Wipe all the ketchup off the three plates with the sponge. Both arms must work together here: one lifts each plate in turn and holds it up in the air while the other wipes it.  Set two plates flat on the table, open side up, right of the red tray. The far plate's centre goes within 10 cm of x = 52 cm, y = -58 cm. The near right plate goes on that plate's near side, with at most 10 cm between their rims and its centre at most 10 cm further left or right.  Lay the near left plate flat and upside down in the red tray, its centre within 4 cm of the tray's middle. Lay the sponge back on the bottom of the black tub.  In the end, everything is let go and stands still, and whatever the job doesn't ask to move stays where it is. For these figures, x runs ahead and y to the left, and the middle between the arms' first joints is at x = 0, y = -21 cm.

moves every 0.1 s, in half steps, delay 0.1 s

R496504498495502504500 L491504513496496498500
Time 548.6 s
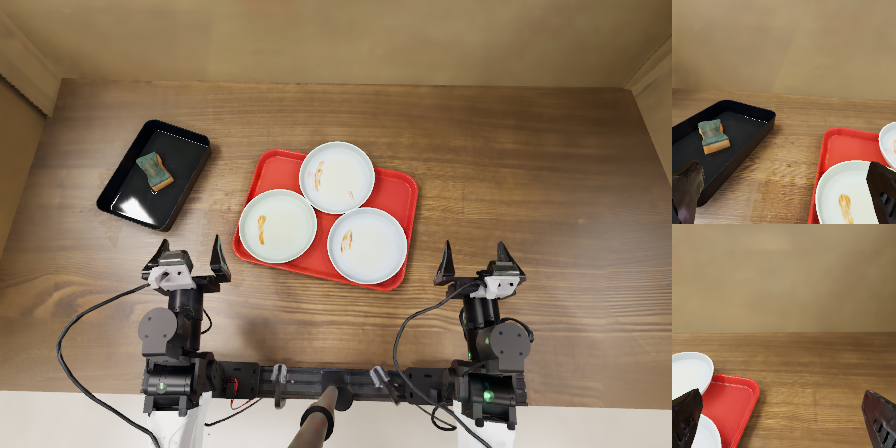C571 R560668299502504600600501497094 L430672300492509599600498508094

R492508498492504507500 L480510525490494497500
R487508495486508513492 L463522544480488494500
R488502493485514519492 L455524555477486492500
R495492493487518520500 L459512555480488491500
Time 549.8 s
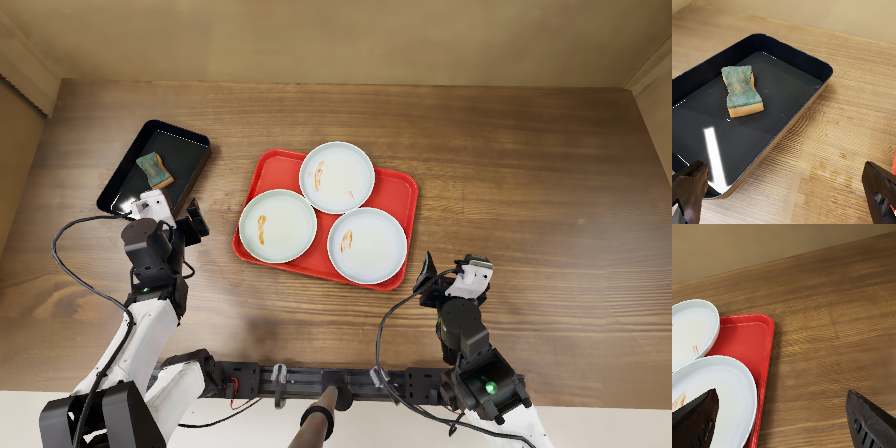C571 R551683295508541591597518483073 L411688324477549584595495530087

R488480501491524529500 L436490574487478495500
R484480500490522531493 L435488576487478495500
R483480502490522531493 L434490578487478495500
R480480503492520532500 L435488576488478496500
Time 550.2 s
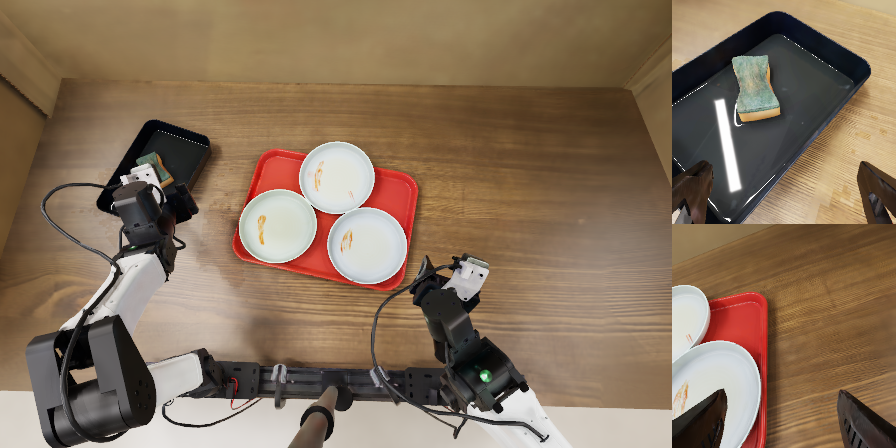C571 R549687294511554583593524472063 L403692335472562573592496539083

R476482503492520532494 L433490575488476496495
R473486504489518533494 L432492577487476495495
R470486505489518533500 L432492577488476496500
R464492504486518535493 L429494578488476498500
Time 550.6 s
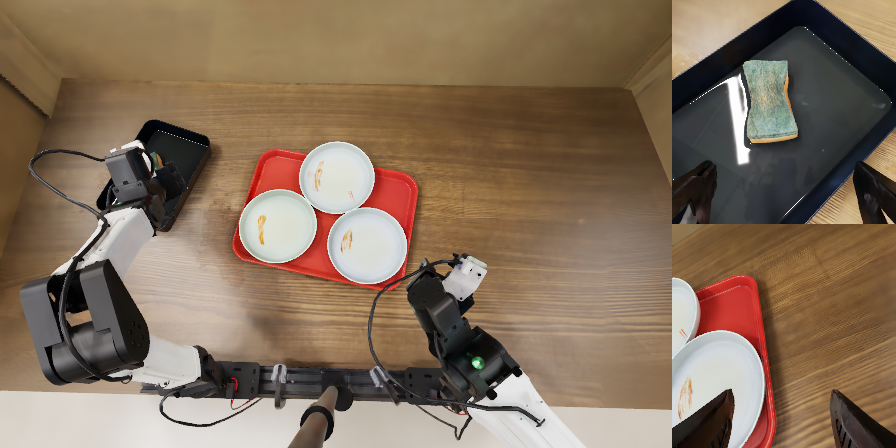C571 R547690292513564576587530460056 L395695345469573560588498548079

R456496502480518537493 L429496578486476497500
R461490504488512532500 L443490560494480499500
R460492503487514534494 L461482538504486502500
R457498500481514535494 L476476519507490504500
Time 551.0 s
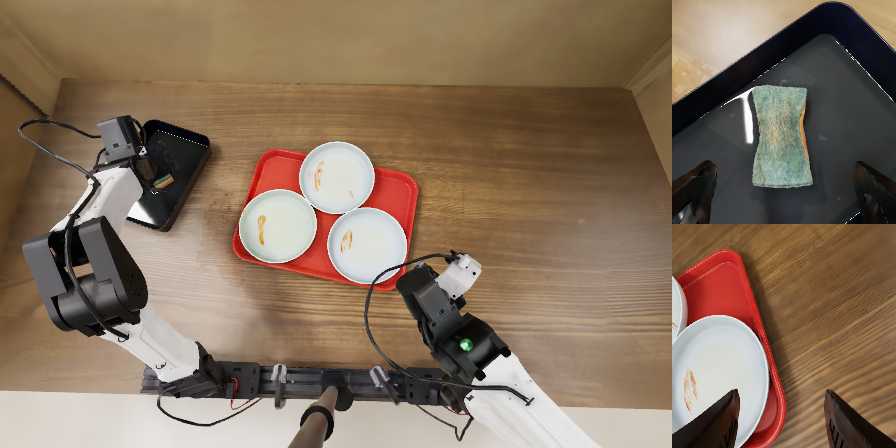C571 R544693291511574566579533449050 L388699354467580549584501554079

R452500501477518540491 L480476516507492504500
R450506501473518542493 L481478515507494504500
R450506501473520542490 L483478516507494504500
R452506501473520542493 L484484512505496503500
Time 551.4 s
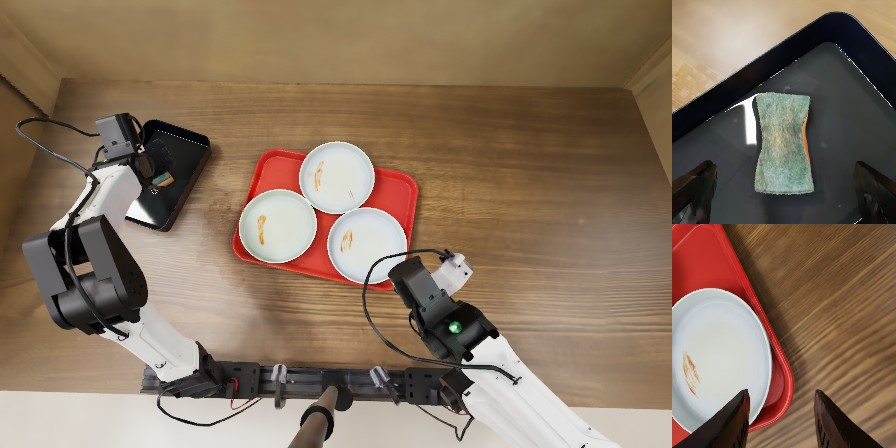C571 R539699288504586551570534437036 L387697356465579550582501557079

R459496505482516534500 L489492508
R463494505484514530494 L494498503
R465492506486512526494
R468492508487512525500
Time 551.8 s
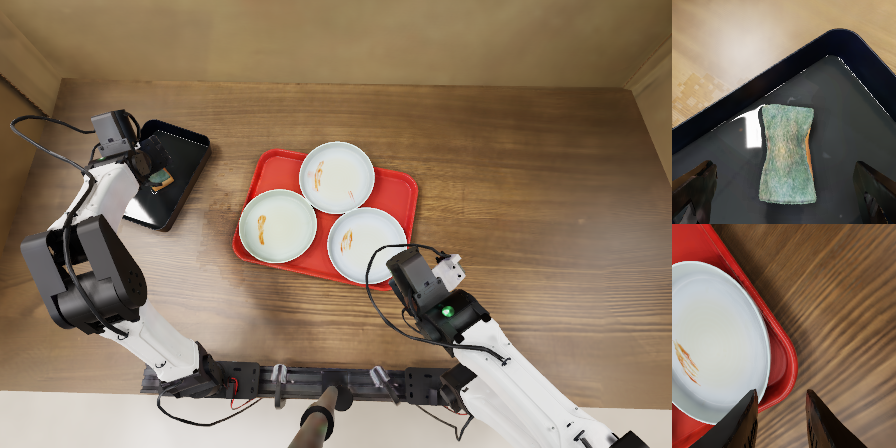C571 R535703286495592539559534427027 L385696356463578550582501558079

R472490510491510522500
R474488511491510520495
R473488513491510520495
R473488513491510520500
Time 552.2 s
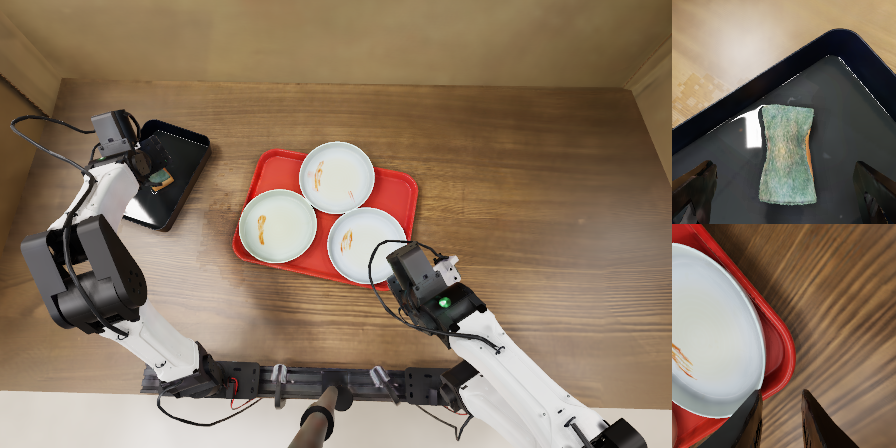C571 R532705285490595531553531421022 L385696357463578550582501558079

R475488514492508519500
R478484516497506514500
R481480519503504511500
R484476521505502507500
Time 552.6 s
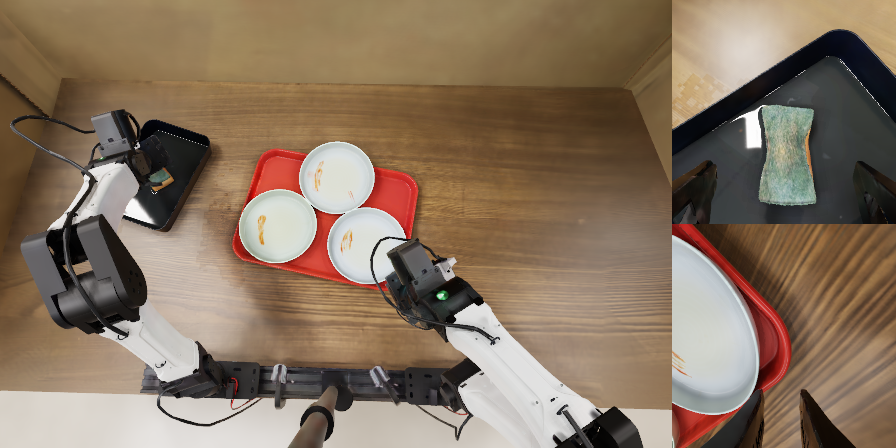C571 R531707284486596525548529417021 L385696357463578550582501558079

R486476522505502507500
R488476523508502506500
R489478521506502506500
R491482518504502505500
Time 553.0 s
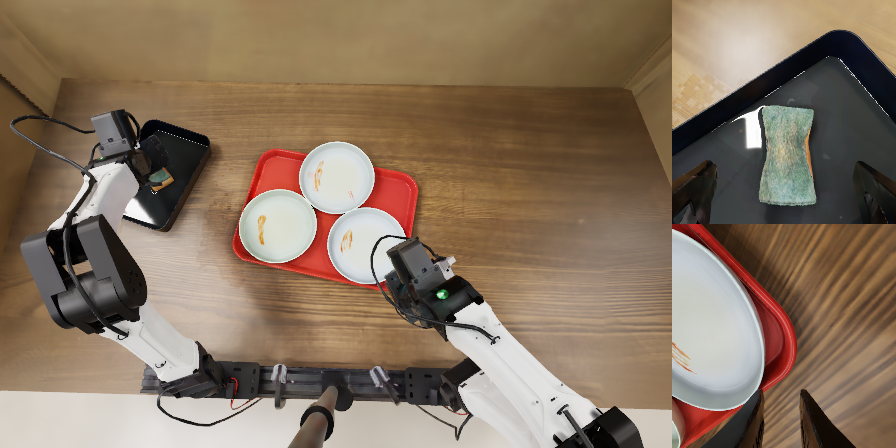C571 R530706285484595525548530417021 L385696357463578550582501558079

R493488512
R497496505
hold
hold
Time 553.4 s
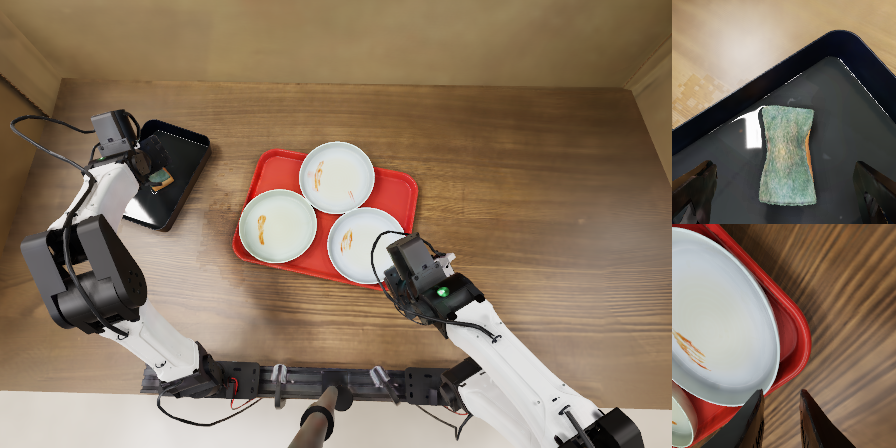C571 R529704286483595527546532417021 L385696357463578550582501558079

R500508509503496499500 L500514504
R499518515504492500500 L496528507
R500538521503488499500 L494554511
R504552514499484497500 L494568508
R507554495494484494500 L497562501495502497500
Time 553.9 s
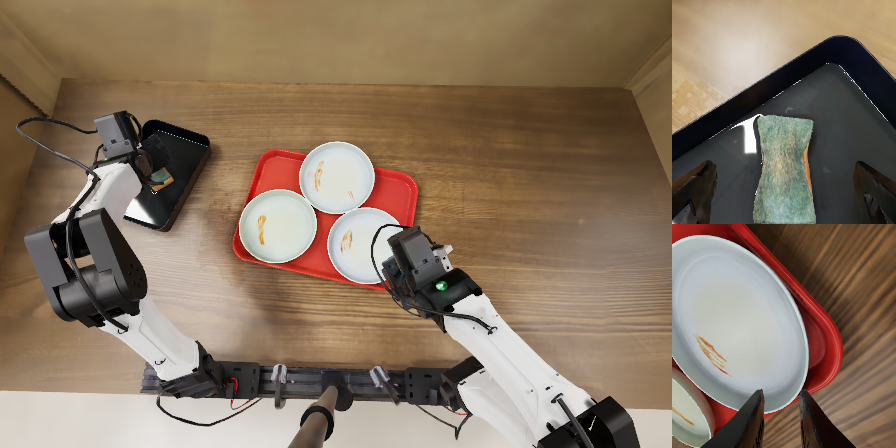C571 R527705293480592533546538420021 L384699360462577552581500558079

R508556481492486494500 L499556497493502496500
R504550484494490494500 L499550497495502497500
R508550481492492494500 L501548498
R509546480492494494500 L504544497496504498500
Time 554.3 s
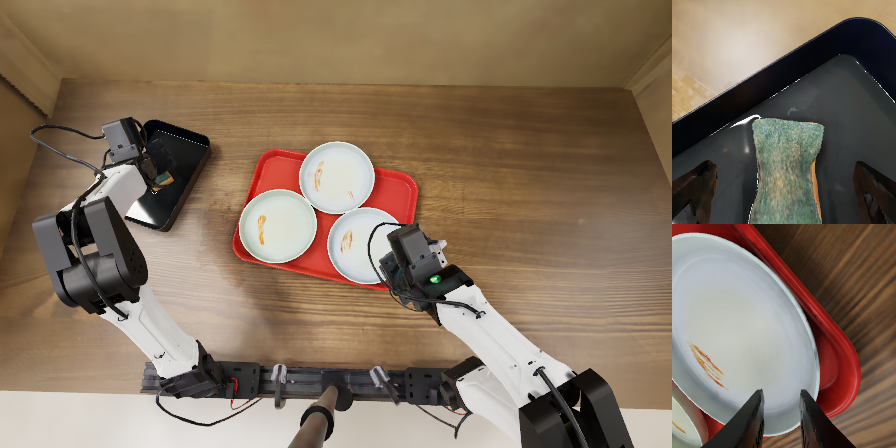C571 R526710295479592532549539422021 L382707361462577551581501559079

R509540480492494494500 L505536496496504498500
R509538478492494494500 L506532494495504497500
R509536478492494494500 L505536491492504498500
R510534476494496494500 L506534494494504499500
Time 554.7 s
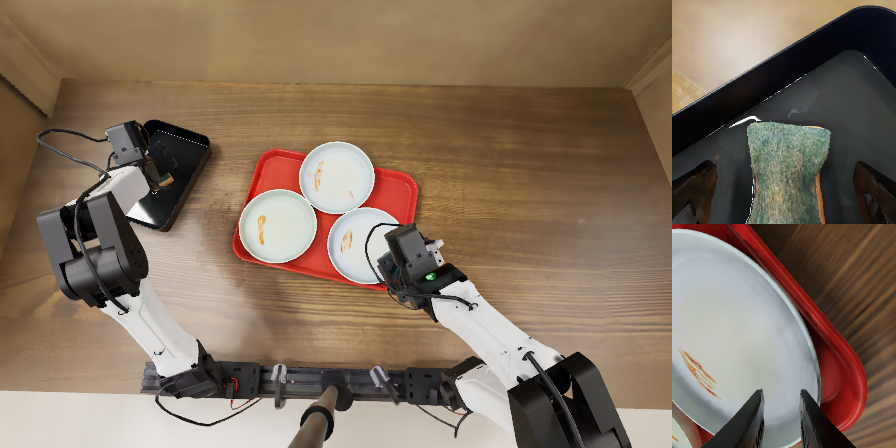C571 R526713296479592532550538422021 L381711362462577551581501559079

R509534478494496494500 L505530496
R510534476492496494500 L504524497
R510532473491496495500 L506520494
R510526473491496495500 L506516494
